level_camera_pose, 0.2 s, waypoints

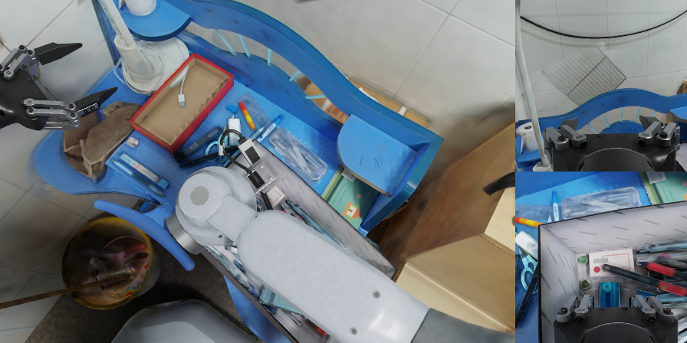R -10 735 183, 13 96 25, 65 10 -75, 39. L -219 457 305, 74 26 62, 64 0 -77, 90. Camera 780, 1 95 32, 100 -1 0
R498684296513596525565510425039 L445614326574526562564500423090

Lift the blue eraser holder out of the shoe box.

R498685296513596525565510425036
